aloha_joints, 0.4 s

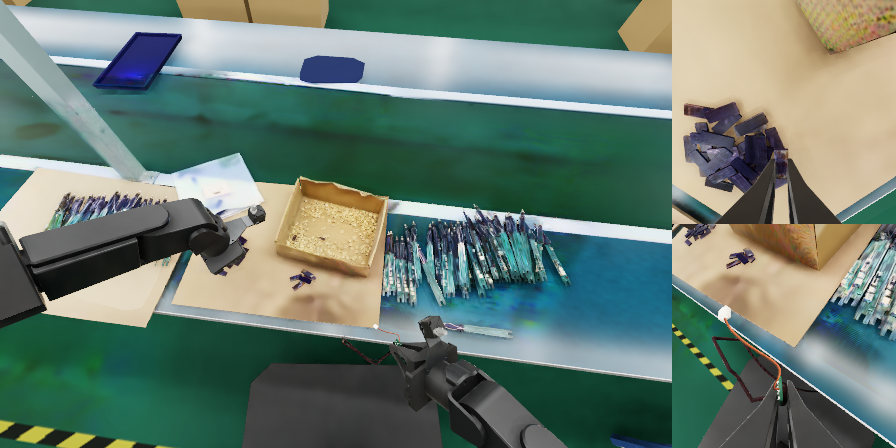R joints 28 26 32 -109 -23 -3 24, 287 -83 45, 53 53 -66, 48 -83 -29, 6. L joints 35 -47 -75 90 49 -5 -58, 460 243 38, 7 -7 -99, -79 -62 -1, 9. Torso joints 27. Base. Camera 218 27 620, 49 0 -87, 2 -100 0
[0.609, -0.820, -1.302, 1.562, 0.855, -0.084, -1.019, 0.09, 0.486, 0.449, 0.554, -1.895, -0.407, -0.044, 0.418, 0.06, 0.027, 0.000, 0.000, 0.000]

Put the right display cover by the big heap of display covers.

[0.600, -0.803, -1.302, 1.529, 0.846, -0.087, -0.999, 0.06, 0.486, 0.449, 0.554, -1.895, -0.407, -0.044, 0.418, 0.00, 0.027, 0.000, 0.000, 0.000]
